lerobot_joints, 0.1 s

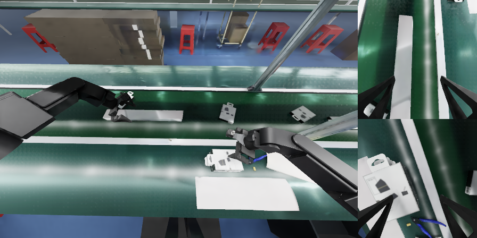R joints 4 51 22 -115 -41 36 67, 352 -236 105, 11 30 -95, 93 -36 0, 99. L joints 47 -52 -59 72 32 -71 -17, 522 277 138, 0 -58 -82, -100 -1 0, 98. Torso joints 39. Base. Camera 219 23 590, 51 0 -86, 0 -100 0
{"right_j1.pos": 4.3, "right_j2.pos": 51.0, "right_j3.pos": 22.1, "right_j4.pos": -115.2, "right_j5.pos": -41.3, "right_j6.pos": 35.7, "right_j7.pos": 67.2, "right_grip.pos": 99, "left_j1.pos": 47.3, "left_j2.pos": -52.4, "left_j3.pos": -58.8, "left_j4.pos": 72.2, "left_j5.pos": 31.9, "left_j6.pos": -70.8, "left_j7.pos": -17.2, "left_grip.pos": 98, "t1.pos": 39.0, "forward.pos": 0.0, "left.pos": 0.0, "turn_left.pos": 0.0}

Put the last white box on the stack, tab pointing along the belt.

{"right_j1.pos": 2.5, "right_j2.pos": 46.1, "right_j3.pos": 18.1, "right_j4.pos": -111.7, "right_j5.pos": -42.5, "right_j6.pos": 22.1, "right_j7.pos": 72.0, "right_grip.pos": 100, "left_j1.pos": 47.3, "left_j2.pos": -52.4, "left_j3.pos": -58.8, "left_j4.pos": 72.2, "left_j5.pos": 31.9, "left_j6.pos": -70.8, "left_j7.pos": -17.2, "left_grip.pos": 100, "t1.pos": 39.0, "forward.pos": 0.0, "left.pos": 0.0, "turn_left.pos": 0.0}
